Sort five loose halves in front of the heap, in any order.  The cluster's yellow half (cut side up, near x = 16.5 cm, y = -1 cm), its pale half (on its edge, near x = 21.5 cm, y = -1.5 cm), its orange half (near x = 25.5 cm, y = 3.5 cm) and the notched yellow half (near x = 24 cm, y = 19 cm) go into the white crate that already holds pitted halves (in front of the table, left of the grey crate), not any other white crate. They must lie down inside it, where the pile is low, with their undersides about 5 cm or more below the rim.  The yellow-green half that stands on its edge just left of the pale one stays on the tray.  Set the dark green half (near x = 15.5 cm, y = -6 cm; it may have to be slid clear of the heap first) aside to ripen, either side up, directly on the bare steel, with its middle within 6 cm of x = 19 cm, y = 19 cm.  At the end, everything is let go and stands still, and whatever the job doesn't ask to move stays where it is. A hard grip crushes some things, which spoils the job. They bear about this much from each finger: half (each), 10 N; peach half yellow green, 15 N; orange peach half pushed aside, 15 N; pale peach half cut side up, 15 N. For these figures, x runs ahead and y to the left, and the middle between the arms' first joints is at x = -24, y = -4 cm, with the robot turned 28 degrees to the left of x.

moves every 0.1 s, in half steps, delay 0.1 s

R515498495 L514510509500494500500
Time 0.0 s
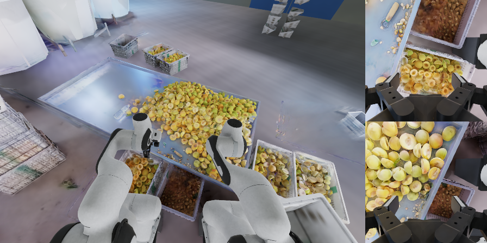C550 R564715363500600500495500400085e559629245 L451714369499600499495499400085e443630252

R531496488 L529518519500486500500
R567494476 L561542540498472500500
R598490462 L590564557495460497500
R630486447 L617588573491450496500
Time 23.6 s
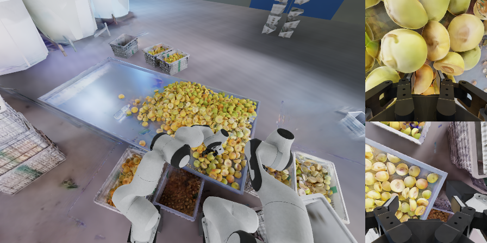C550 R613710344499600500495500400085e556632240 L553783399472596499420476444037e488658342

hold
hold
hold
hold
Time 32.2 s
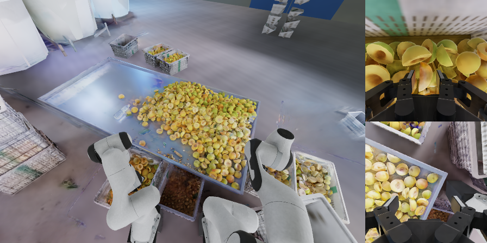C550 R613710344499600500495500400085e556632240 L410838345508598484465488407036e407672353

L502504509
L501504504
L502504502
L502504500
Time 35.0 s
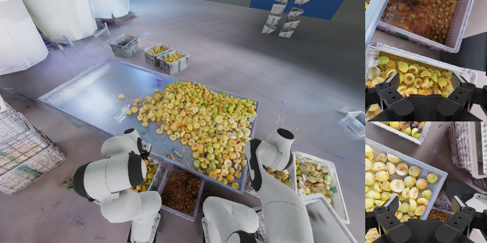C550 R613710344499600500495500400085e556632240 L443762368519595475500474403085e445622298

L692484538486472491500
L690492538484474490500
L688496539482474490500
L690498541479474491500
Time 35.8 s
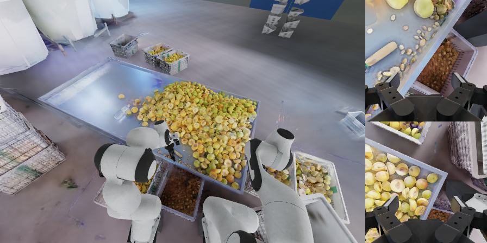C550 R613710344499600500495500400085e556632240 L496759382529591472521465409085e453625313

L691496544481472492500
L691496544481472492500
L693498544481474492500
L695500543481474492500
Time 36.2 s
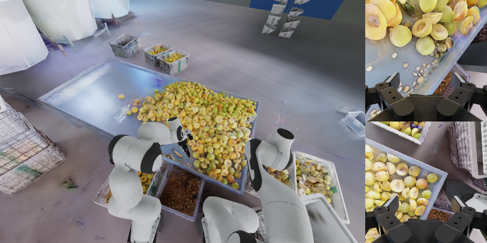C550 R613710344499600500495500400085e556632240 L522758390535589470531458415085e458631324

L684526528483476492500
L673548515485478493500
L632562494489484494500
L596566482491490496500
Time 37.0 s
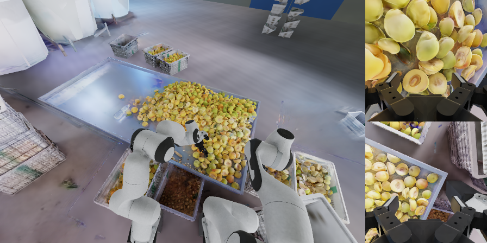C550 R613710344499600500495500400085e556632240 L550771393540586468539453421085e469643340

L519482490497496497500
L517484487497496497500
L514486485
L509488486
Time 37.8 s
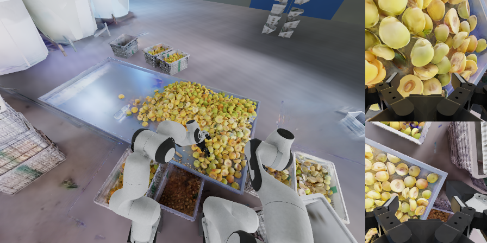C550 R613710344499600500495500400085e556632240 L554769392542585468539451422085e469643339

L491502496
L493504496
L495502497
hold
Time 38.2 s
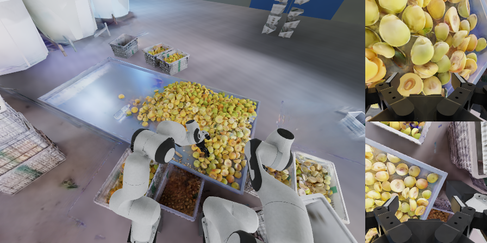C550 R613710344499600500495500400085e556632240 L552769391542585468540451423085e469643338

hold
hold
hold
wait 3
L511510496510502502483
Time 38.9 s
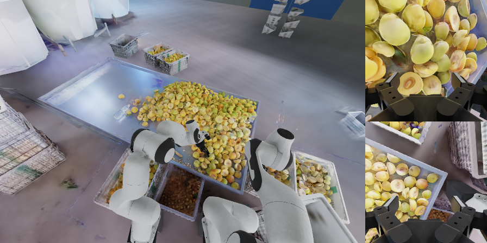C550 R613710344499600500495500400085e556632240 L552769391542585468540451422085e469642338

L521518490519502506483
L525532487519502506483
L524542483513502507500
L518548485507500506500
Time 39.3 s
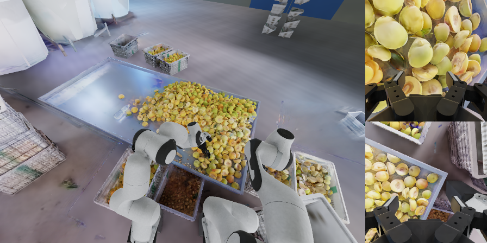C550 R613710344499600500495500400085e556632240 L556771389540587472539456419067e471643337

L513552495
L511546505
L513546507
L517544506
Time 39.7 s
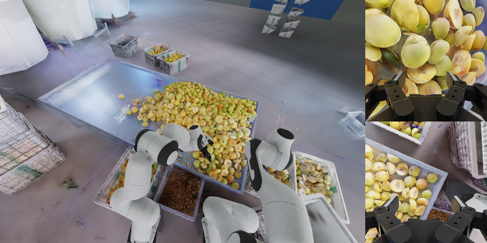C550 R613710344499600500495500400085e556632240 L557776386539588473540458419067e473644337

L517536508
L519534508
L519532508
L519532508
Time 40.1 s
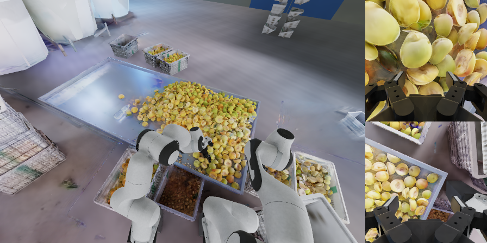C550 R613710344499600500495500400085e556632240 L557779385538588473540458419067e474645338

L519534506
L519536506500498500500
L519536506
L519530508
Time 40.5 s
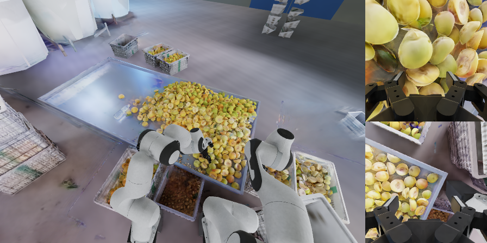C550 R613710344499600500495500400085e556632240 L557781384538588473540458419067e475646339

L518526510
L520522513
L519518514
L519518514
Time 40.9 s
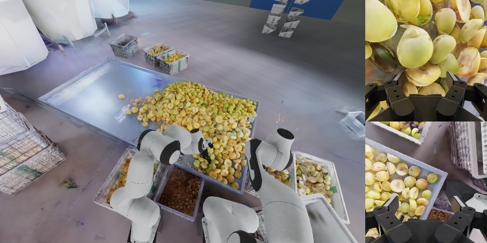C550 R613710344499600500495500400085e556632240 L557782384538589473540458419067e476647340

L519518514
L518516512
L514514509
L509506504
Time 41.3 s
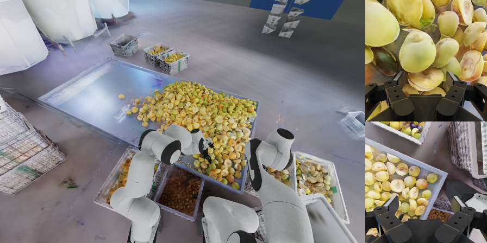C550 R613710344499600500495500400085e556632240 L559784385539588473541458419067e476648341

L503500503
L500494502
L496492501
L496494499
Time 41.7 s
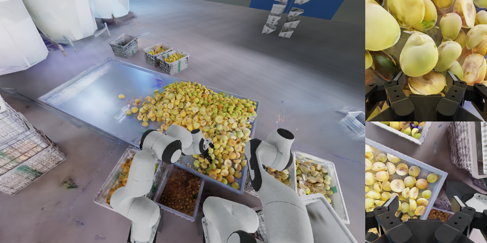C550 R613710344499600500495500400085e556632240 L560785386539588473541457419067e477650342

L496494499
L496494499
L496494499
L496494499
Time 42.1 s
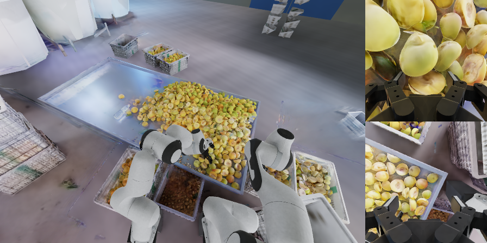C550 R613710344499600500495500400085e556632240 L560785386538588473541458419067e477650342

L496494499
L496494499
L494494499
L495496497
L495500497
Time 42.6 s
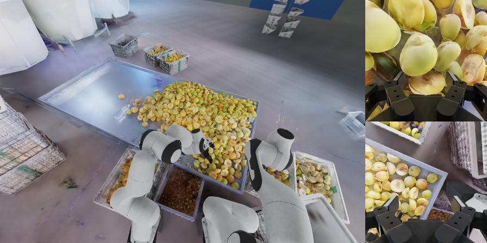C550 R613710344499600500495500400085e556632240 L560784386539588474541458419067e477649342

L493502492
L493504492
L493504492
L497502495
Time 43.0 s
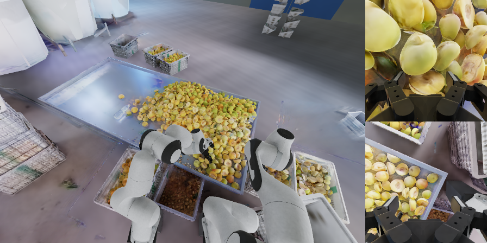C550 R613710344499600500495500400085e556632240 L560784386539588474541458419067e477649342

hold
hold
hold
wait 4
L500500500500500502486
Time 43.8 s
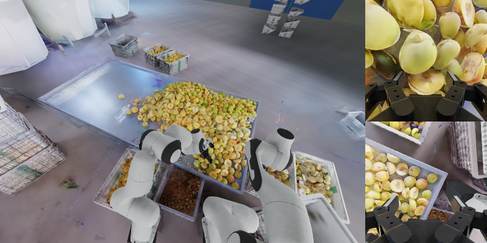C550 R613710344499600500495500400085e556632240 L560784385538588474541458419067e477649342

L500500500500500502486
L500500500500502502486
hold
hold
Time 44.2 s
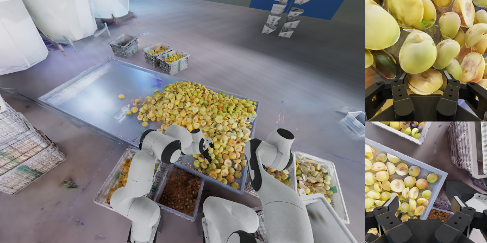C550 R613710344499600500495500400085e556632240 L560784385538589474541458419053e476649342

hold
hold
hold
hold
L501502504
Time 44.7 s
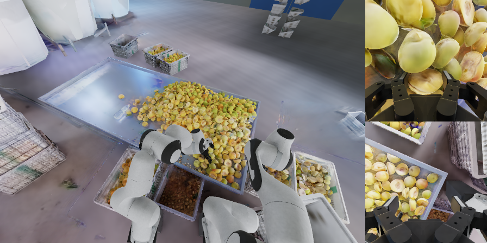C550 R613710344499600500495500400085e556632240 L559784385538589473541458419053e477649341

L498496500500500502500
L493492496497498503500
L492482492
L492472490
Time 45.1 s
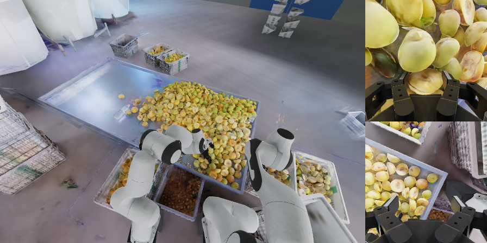C550 R613710344499600500495500400085e556632240 L559784385537589472542458420053e477648341

L492466488
L489462485502500498500
L489458485
L489452485
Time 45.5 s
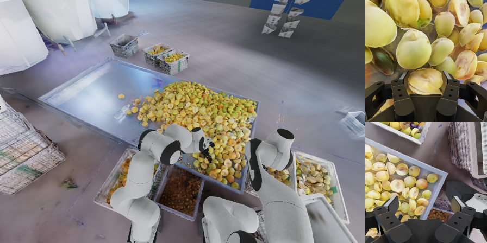C550 R613710344499600500495500400085e556632240 L559779384536589472541458419053e476646338

L493440486
L494430490
L497432493
L497440495503500497500
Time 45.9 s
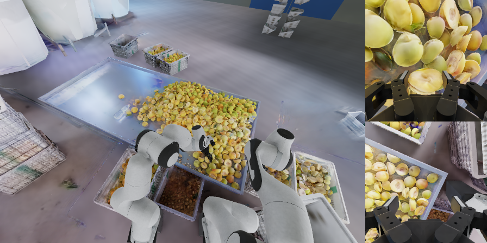C550 R613710344499600500495500400085e556632240 L559770384537589472541458419053e474641334

L495462495
L491482494
L492498492
L493504492
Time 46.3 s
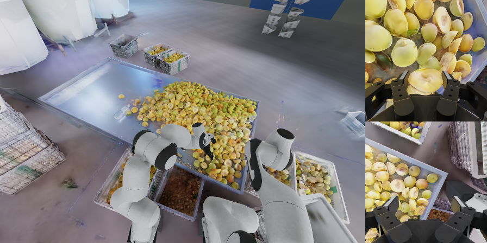C550 R613710344499600500495500400085e556632240 L559765384537589473540459418053e472639331

L493504494
L495502497
hold
hold
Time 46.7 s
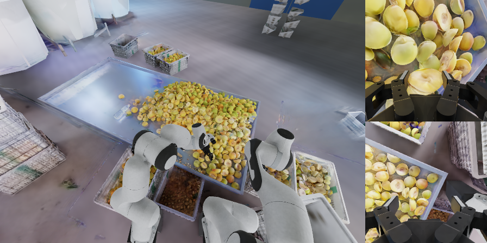C550 R613710344499600500495500400085e556632240 L558766383537589473541458419053e472639331

hold
L504496499
L504496499
hold
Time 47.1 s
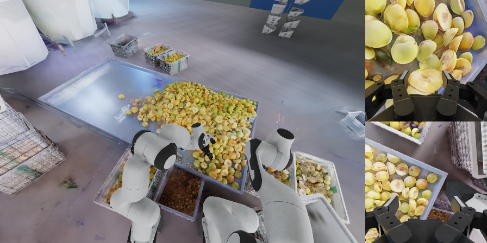C550 R613710344499600500495500400085e556632240 L558766383537589473541458419053e472638331

hold
hold
hold
hold
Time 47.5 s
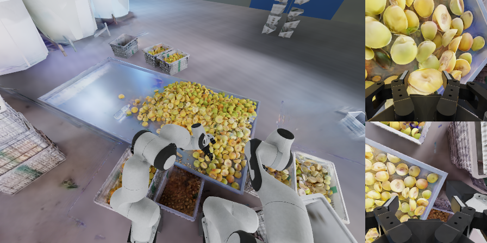C550 R613710344499600500495500400085e556632240 L558765383538589473541458419053e472638331

hold
L480502498
L462500496502502500500
L419498488503506503500
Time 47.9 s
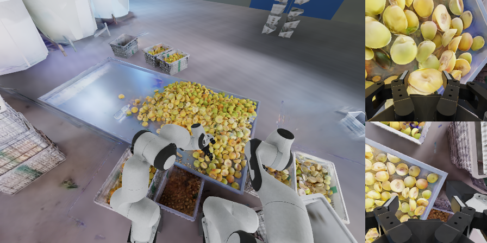C550 R613710344499600500495500400085e556632240 L557766383538589473540458419053e470637330

L383496483505510505500
L348492475507512508500
L327488468508512508500
L315488464508514510500
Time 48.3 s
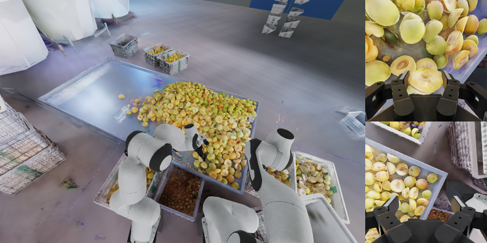C550 R613710344499600500495500400085e556632240 L538767381535590474536462415053e465633325

L314486459508514510500
L317486458506514510500
L319486458506516510500
L321488459506516510500
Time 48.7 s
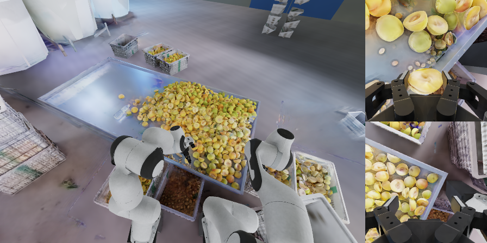C550 R613710344499600500495500400085e556632240 L510767377530593477532467411053e457627315

L318488460506518510500
L318488462506518510500
L318488462506518511500
L319488465506518511500
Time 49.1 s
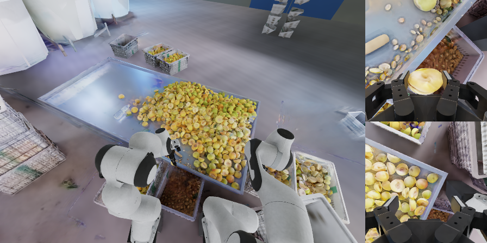C550 R613710344499600500495500400085e556632240 L483767372525595479527472408053e452623305

L321488465506518511500
L323492465506520510500
L323498465506520510500
L329518467508520510500
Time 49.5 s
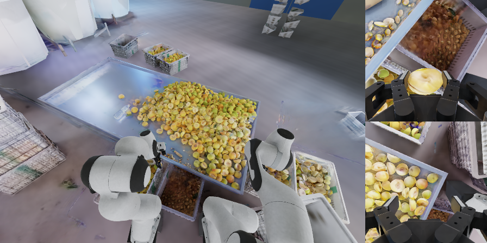C550 R613710344499600500495500400085e556632240 L456767368519596481520477405053e447622298

L333540470508520512500
L352578474510522512500
L370610478509524514500
L403650485505524513500
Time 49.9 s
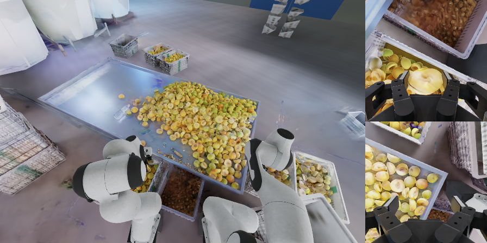C550 R613710344499600500495500400085e556632240 L432773363514598488513486402053e443623302

L429678489501524513500
L458700497499522512500
L479712502498520510500
L498718510499518506500
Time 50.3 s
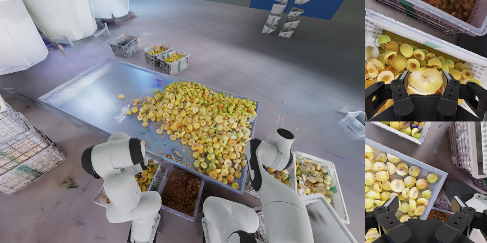C550 R613710344499600500495500400085e556632240 L423795359505600492503492400053e436633325

L506720518499514504500
L508704520500508500500
L506686520
L505646522
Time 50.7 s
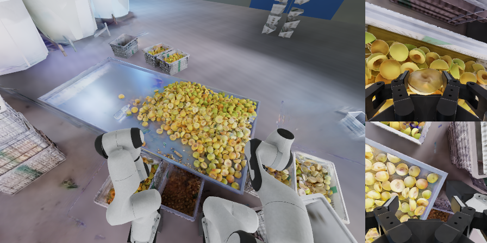C550 R613710344499600500495500400085e556632240 L424822358501600491498491400053e427654351

L505612524
L505582524
L505564524
L505546522
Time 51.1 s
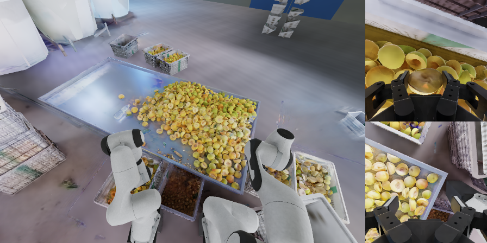C550 R613710344499600500495500400085e556632240 L424834358501600491498491400053e423669359

L504534519
L504528517501504496514
L505524515501504496514
L505524513501504496513
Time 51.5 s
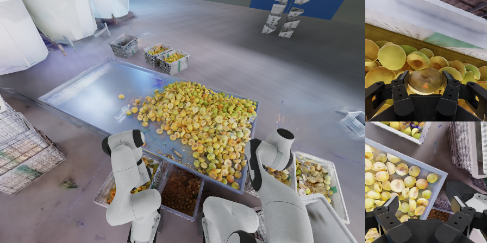C550 R613710344499600500495500400085e556632240 L424835359501600491498491400066e423671360

L506524511
L504524509
L503520505
L502514500
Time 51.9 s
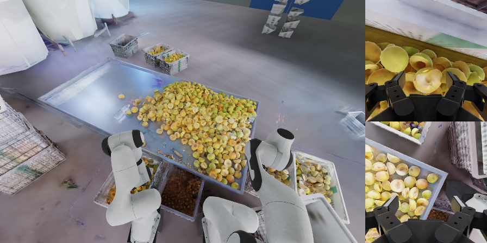C550 R613710344499600500495500400085e556632240 L424838361503600492496492400067e422673360

L502506500
hold
L500494500
L500492500
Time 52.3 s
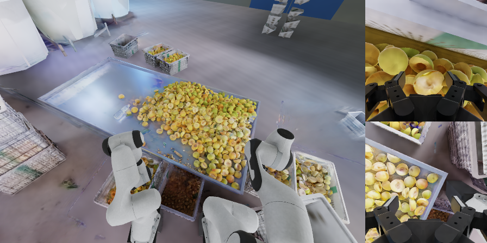C550 R613710344499600500495500400085e556632240 L424839361503600491496492400067e422675361

L500492500
L500492500
L500492500
L500492500
L500492500
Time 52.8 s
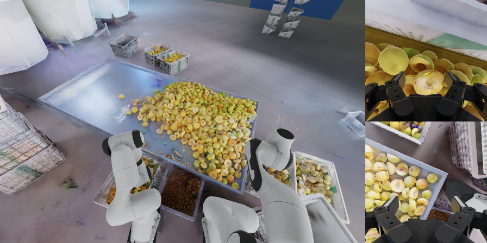C550 R613710344499600500495500400085e556632240 L424839361503600492497492400067e422675361

L500492500
L500494498
L501494496
L501496494
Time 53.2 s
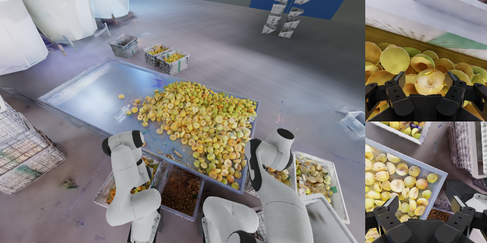C550 R613710344499600500495500400085e556632240 L424839362503600492497492400067e422674361

L501496494
L501498496
hold
hold
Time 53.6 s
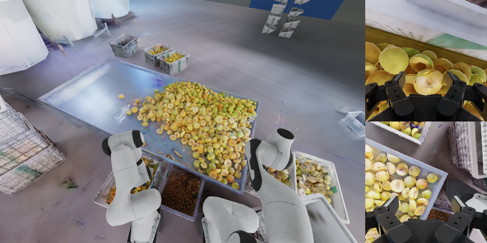C550 R613710344499600500495500400085e556632240 L424838361503600491497491400067e422674361

hold
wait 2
L498480500
L498460502
L498414502
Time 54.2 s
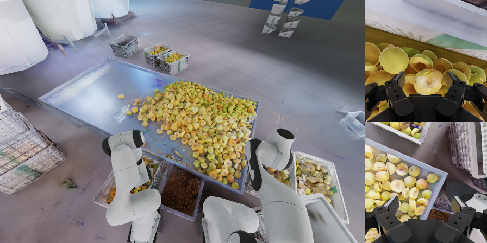C550 R613710344499600500495500400085e556632240 L424837361503600491496491400067e423670359

L498374502
L496334501500504502500
L496308501498508502500
L496292499497512503518
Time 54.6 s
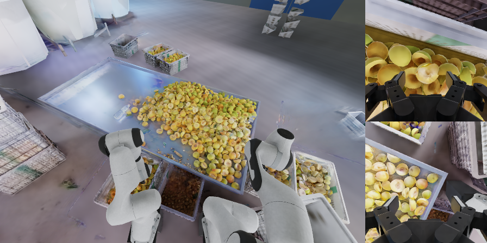C550 R613710344499600500495500400085e556632240 L423820362503599490495490401067e429654349

L502288498499512504518
L518292500501514504518
L537298500502514502505
L571316503502514500500
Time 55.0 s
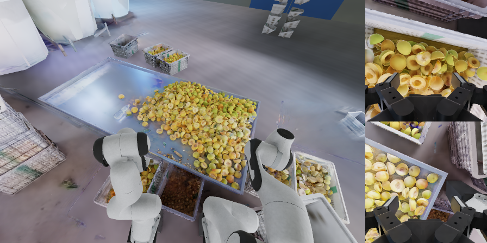C550 R613710344499600500495500400085e556632240 L422790363497599486488486402085e440630322

L594328510502514498500
L625358519502516498500
L642384525504518501500
L662424527502518502500
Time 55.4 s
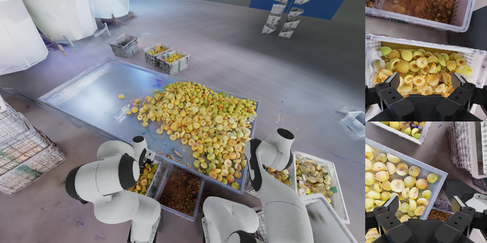C550 R613710344499600500495500400085e556632240 L439767364497599486481485403085e438622293

L672458529499516504500
L679484533498514502500
L682496540496514501500
L683504544493512503500
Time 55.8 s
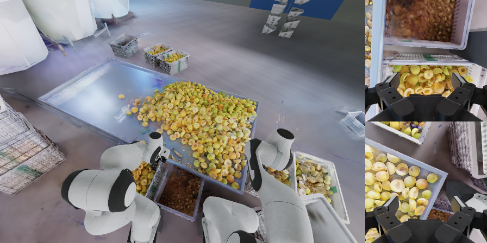C550 R613710344499600500495500400085e556632240 L465760365494599488472486405085e440621288

L684512548493512503500
L687516551491512504500
L692520550491512502500
L696520549489510502500
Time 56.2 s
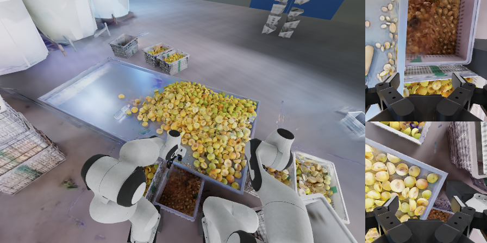C550 R613710344499600500495500400085e556632240 L491758369490599487466485407085e450622297

L700522548489510502500
L703522546489510502500
L705522545490510500500
L708524543490510500500
